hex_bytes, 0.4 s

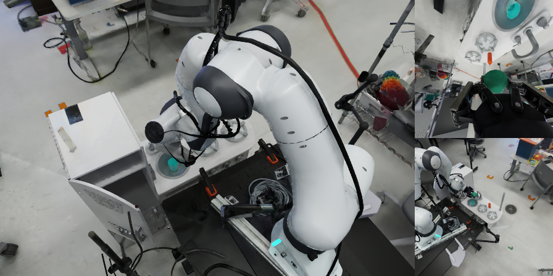R -60 972 730, 28 73 62, -92 1 39, 58. Camera 1240, 0 82 57, 100 0 0

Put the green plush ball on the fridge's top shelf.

96887D59564274C60CC8C
